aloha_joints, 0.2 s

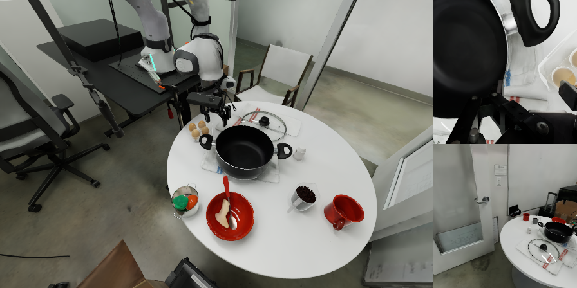R joints -9 38 -10 -144 -32 192 -83, 431 -103 124, 14 -5 -99, -98 -16 -13, 75. Camera 775 -556 631, -40 53 -75, 79 61 1
[-0.158, 0.670, -0.175, -2.508, -0.562, 3.357, -1.454, 0.89]

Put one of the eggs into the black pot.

[-0.033, 0.665, -0.259, -2.612, -0.522, 3.451, -1.442, 0.63]
